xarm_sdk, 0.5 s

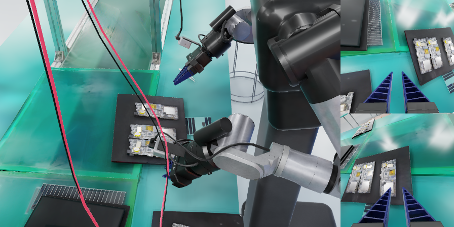R 300 -257 109, 75 33 -58, 19 -94 -30, 28. L 291 172 99, 63 -33 -71, -15 -94 30, 24. Camera 195 886 891, 9 -77 -63, -100 -10 -2
right.set_servo_cartesian([300.2, -257.5, 108.6, -152.8, -49.6, -10.2])
right.set_gripper_position(228)
left.set_servo_cartesian([290.8, 171.9, 98.9, 156.7, -39.7, 6.5])
left.set_gripper_position(195)

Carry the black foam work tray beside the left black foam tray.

right.set_servo_cartesian([333.2, -284.0, 87.5, -139.3, -42.8, -17.6])
right.set_gripper_position(223)
left.set_servo_cartesian([325.5, 134.3, 83.3, 144.1, -26.7, 11.9])
left.set_gripper_position(184)
